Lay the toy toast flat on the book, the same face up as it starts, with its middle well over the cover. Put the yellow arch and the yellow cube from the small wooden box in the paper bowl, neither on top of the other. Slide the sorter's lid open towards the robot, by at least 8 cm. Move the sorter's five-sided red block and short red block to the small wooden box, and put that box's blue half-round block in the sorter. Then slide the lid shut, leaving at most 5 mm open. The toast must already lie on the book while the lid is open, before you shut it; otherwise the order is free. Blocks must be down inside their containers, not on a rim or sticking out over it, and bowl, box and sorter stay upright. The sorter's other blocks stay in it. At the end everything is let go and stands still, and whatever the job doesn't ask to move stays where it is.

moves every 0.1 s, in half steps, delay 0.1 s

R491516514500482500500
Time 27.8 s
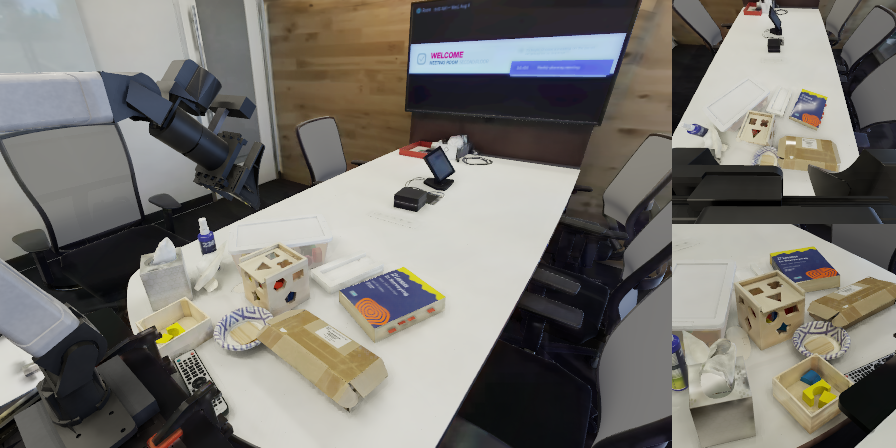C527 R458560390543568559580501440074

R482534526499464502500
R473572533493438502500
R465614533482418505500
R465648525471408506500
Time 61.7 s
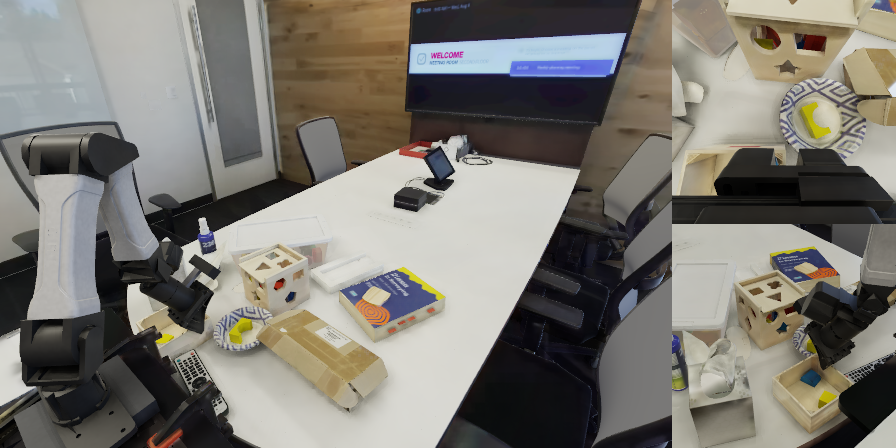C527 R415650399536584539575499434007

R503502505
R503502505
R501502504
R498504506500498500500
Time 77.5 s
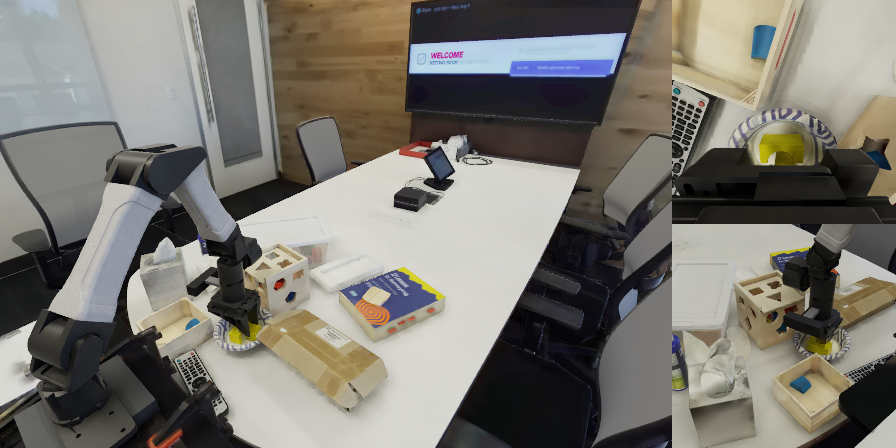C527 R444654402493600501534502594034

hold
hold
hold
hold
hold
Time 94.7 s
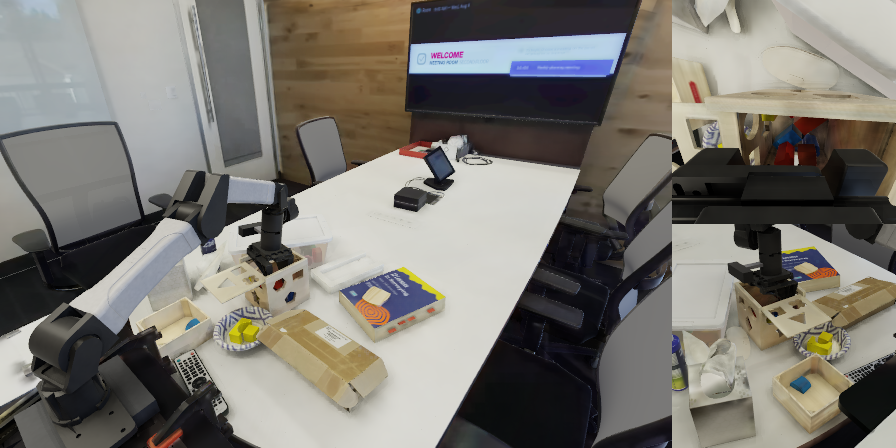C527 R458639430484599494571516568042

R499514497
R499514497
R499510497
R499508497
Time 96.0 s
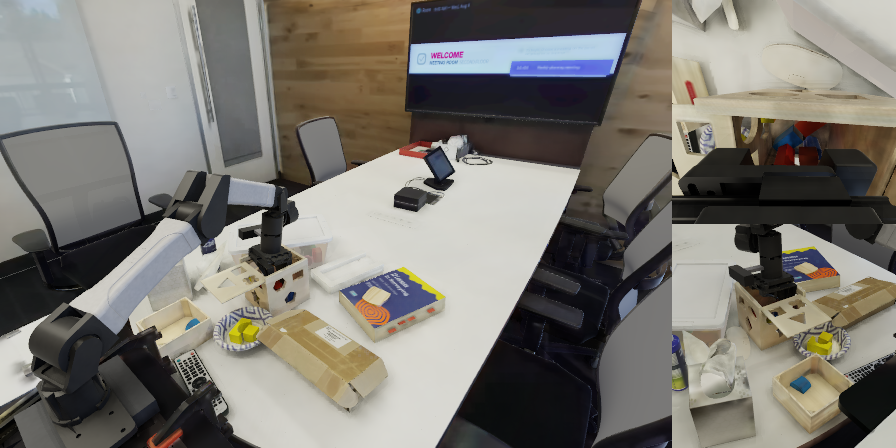C527 R457641430484599493571516568030

R499498502500500500484
R502498501500500500484
R502498501500500500484
R501492503
R498486506
R496470507
R492454506
R491438510
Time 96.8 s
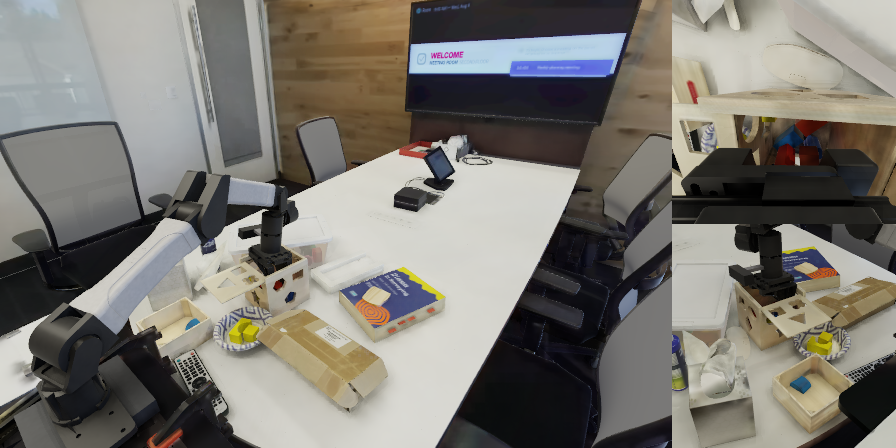C527 R457641430484598493571516568029

R488422513
R487412521508502496490
R486412519510502495490
R490390513513502493490
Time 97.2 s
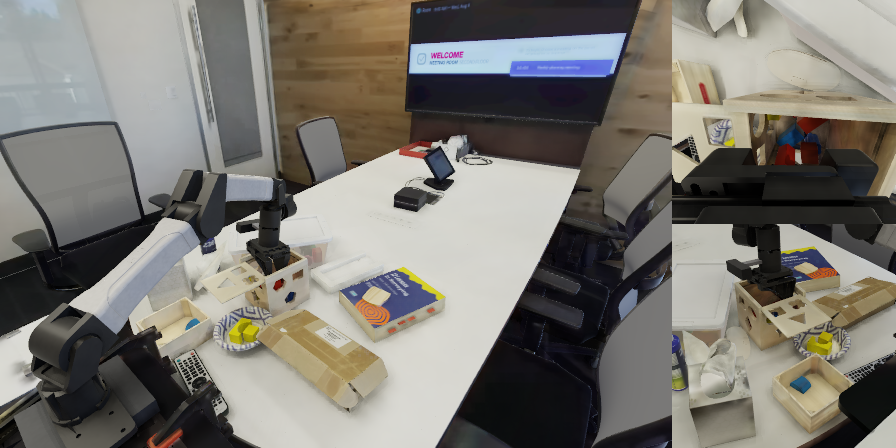C527 R456636430484598492571517568029

R496362513518504491490
R487342515524516489490
R473336513529528488490
R433362492523544493490
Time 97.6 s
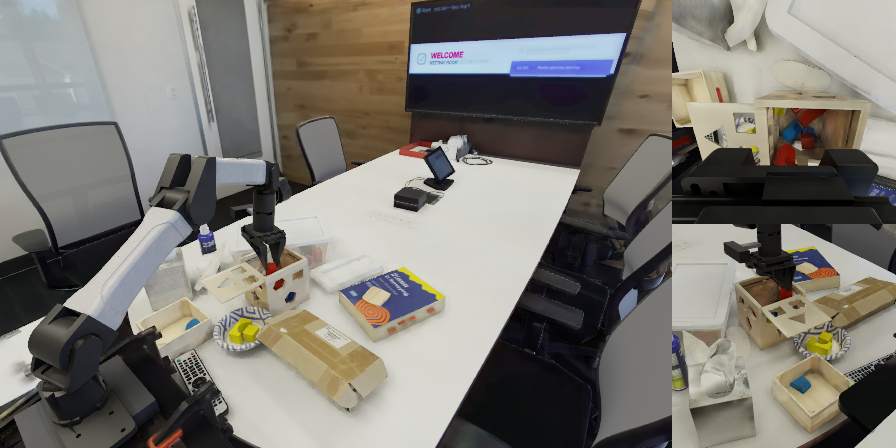C527 R454622430486599496574513566029

R399392481520558498490
R373430464514562502490
R362452459513564506490
R363472461513560506490
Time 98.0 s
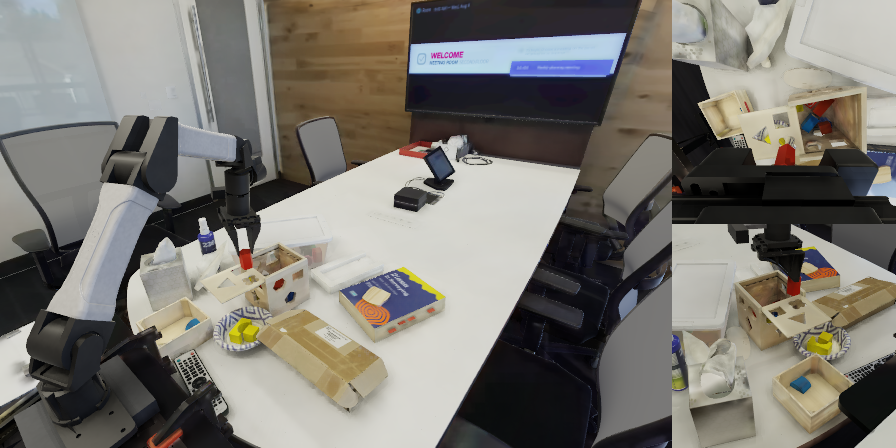C527 R441609423488599501586510550029

R366484465517558505490
R369502471520552504490
R369516471520546504490
R368528480524542505490
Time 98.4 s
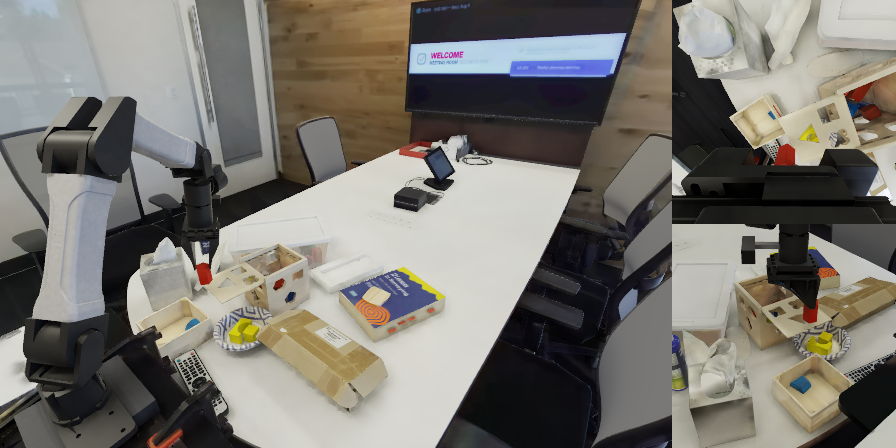C527 R416612408487599501596513526029

R370534487525538508490
R394558496523532507490
R417580505521526507490
R456576501511518504490
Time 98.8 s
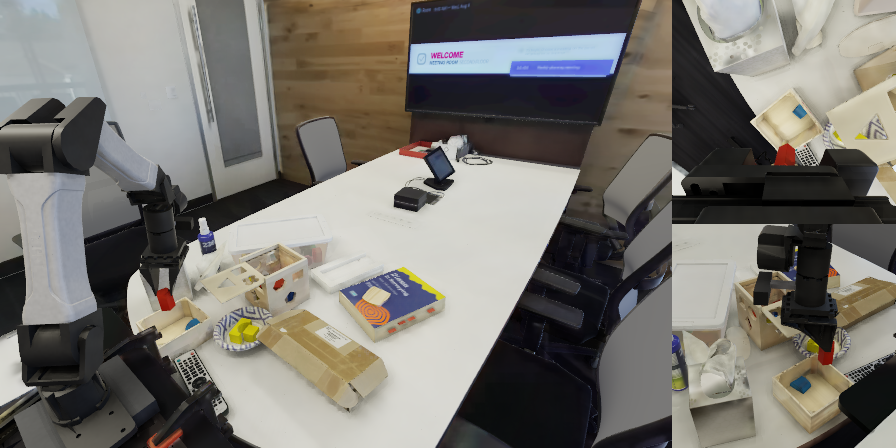C527 R397622398487599503598513514029

R480568490499512502490
R496540501499508502490
R497514510502506501490
R497498518506504502490
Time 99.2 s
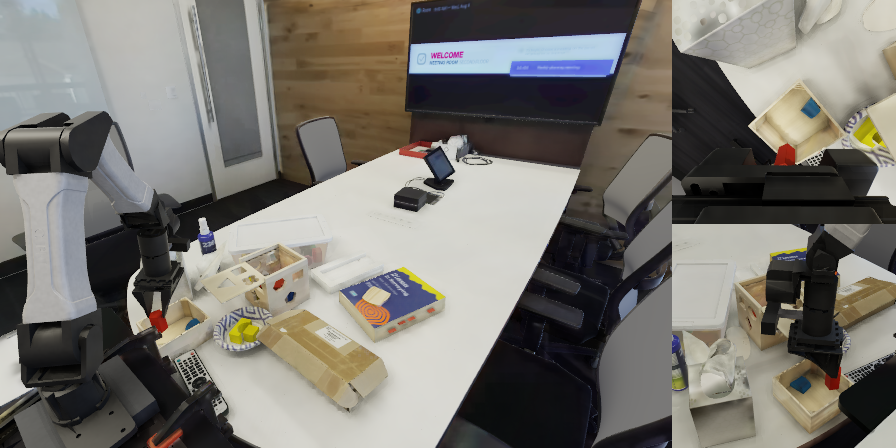C527 R394633393487599501599513509029

R497494518508504502490
R497494516506502502490
R497494516506502502490
R498492512
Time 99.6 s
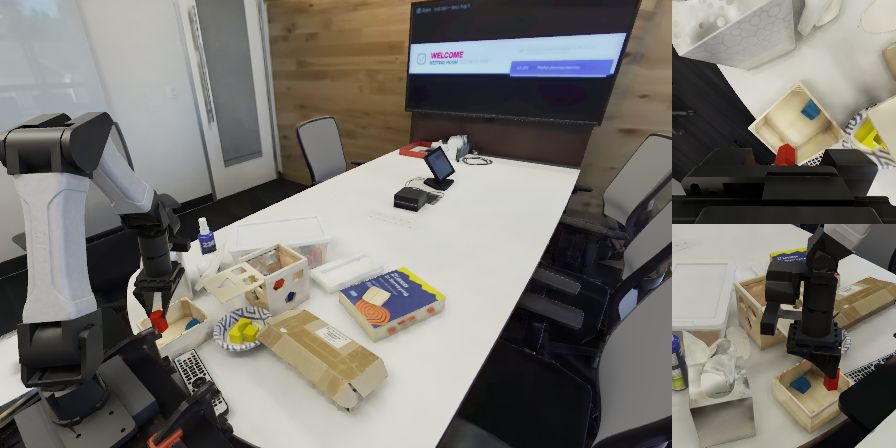C527 R394633394487599502599513509029

R498492512
R499492510
R499494510
R499494510
R499494510
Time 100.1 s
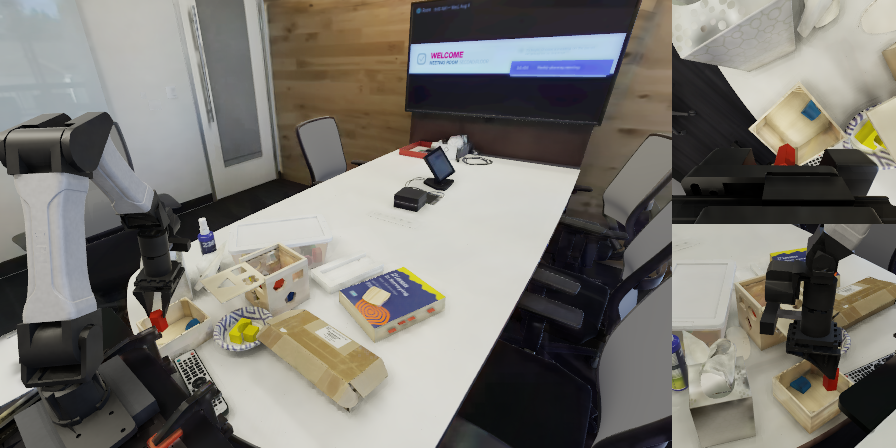C527 R393633394486599502599514508029

R500494506
R501496503
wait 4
R500508513504500499490
R499522525508500500490
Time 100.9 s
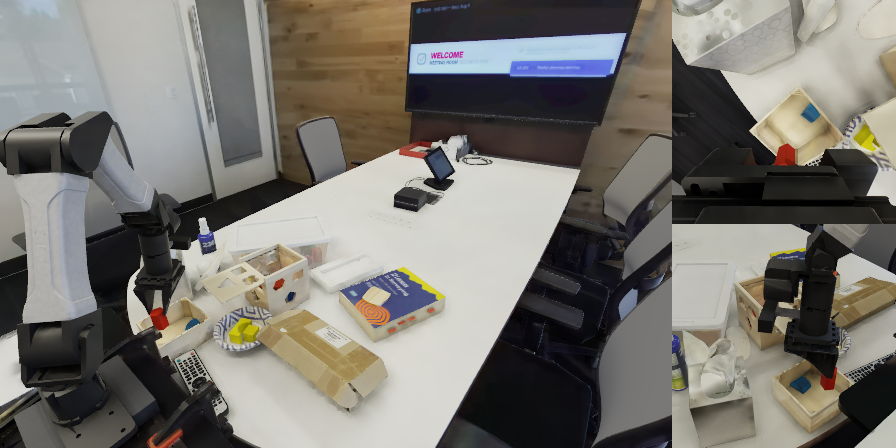C527 R393633396486599504599514508029

R498544527508500500490
R497566522506500500490
R500580506
R500582494494500498490
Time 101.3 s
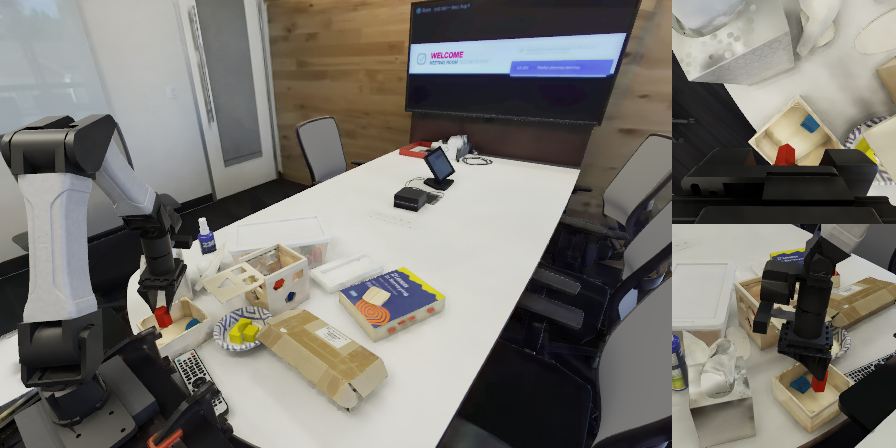C527 R393637400485598509599514509029

R500572485492500498490
R503564478490500499490
R502552473490500499490
R503544471488500498490
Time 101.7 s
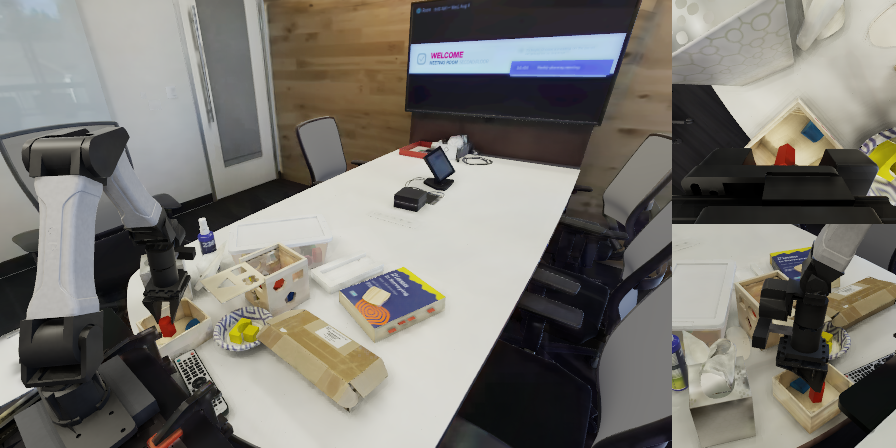C527 R393645400485599509599514509029

R503534471490500499490
R503530471490500499490
R503526471490500499518
R503526471490500499518
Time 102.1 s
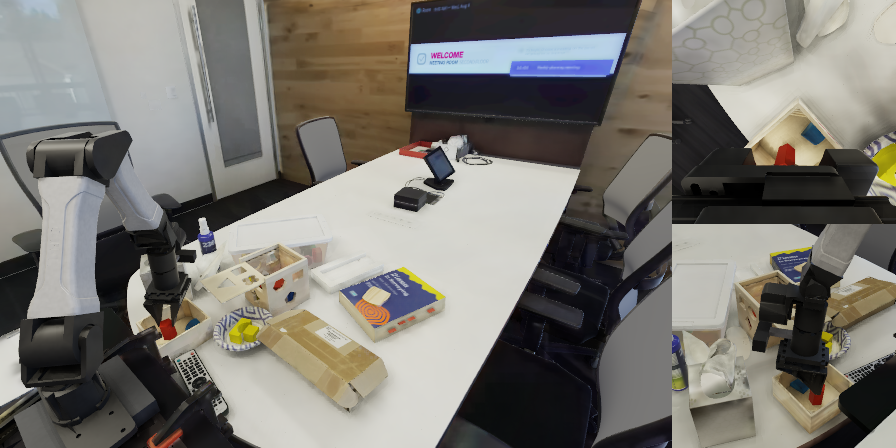C527 R393646401485599509599514509029

R503526470488500498516
R503524471490500499500
R503514478492500498500
R501506490
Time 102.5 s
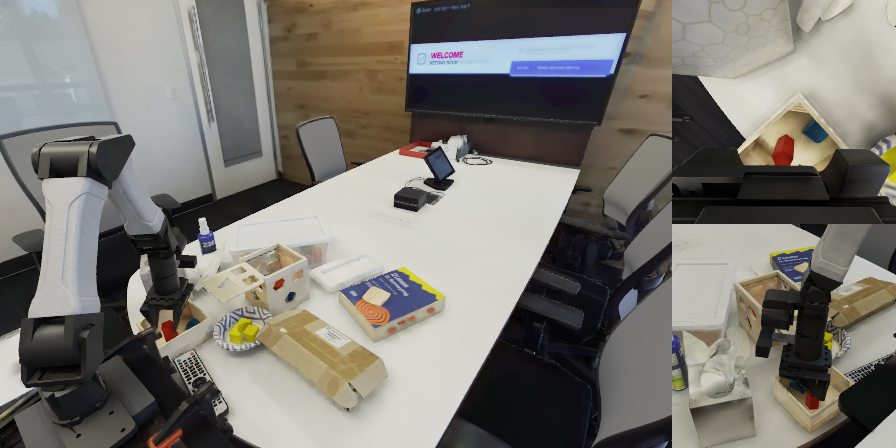C527 R393649397486599505599514508044

hold
hold
hold
hold
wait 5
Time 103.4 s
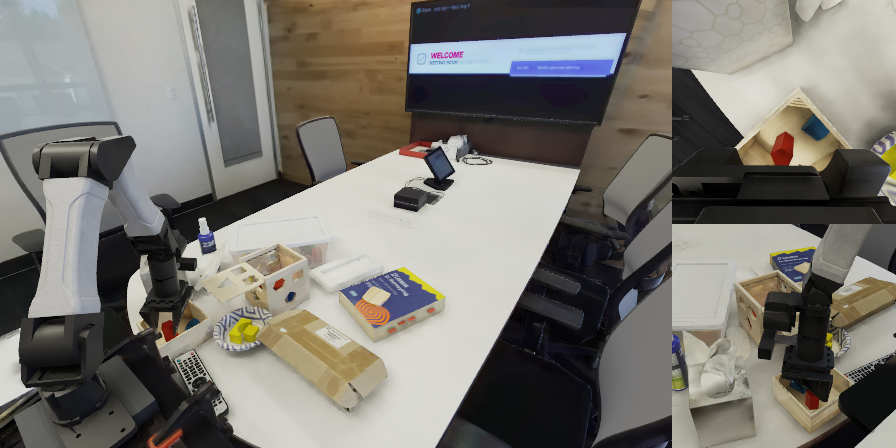C527 R393650396486599504599513508044

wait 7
R500492500
R500486500
R497464497
R494442494497500501500
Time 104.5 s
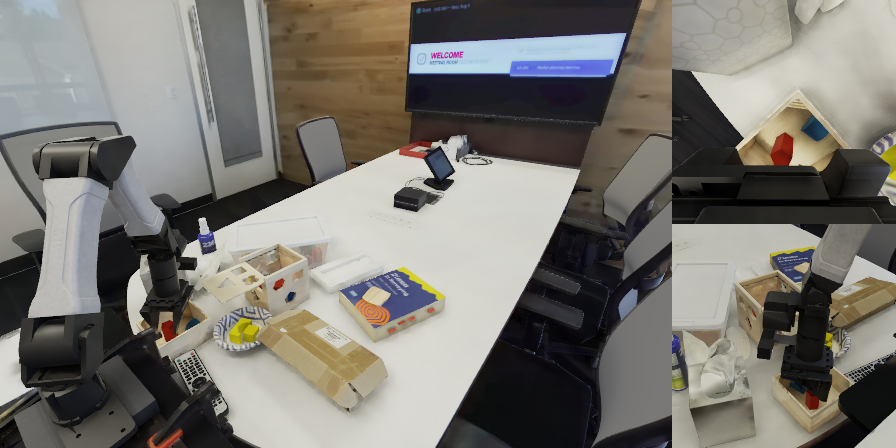C527 R394650397487599504599513508044

R495404503501502498500
R497374516507504498500
R507390546534522485500
R516422562556540476500
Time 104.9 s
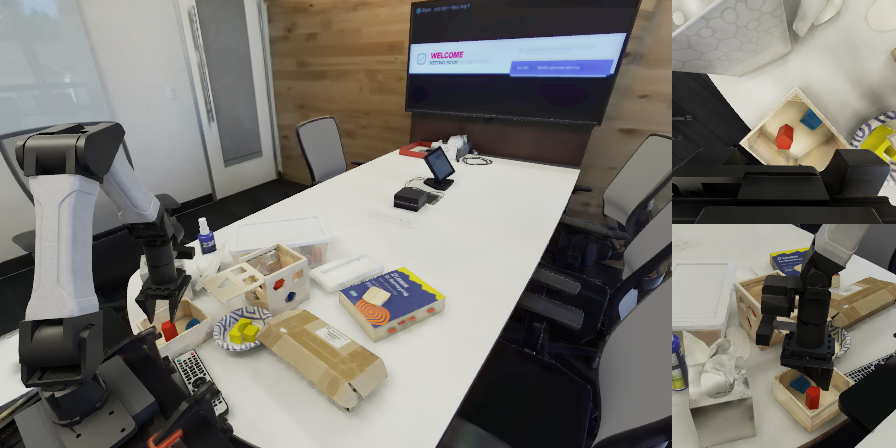C527 R394638398488599506599512505044

R519462546561554471500
R522486530561560471500
R523494526560564470506
R523486534563564472506
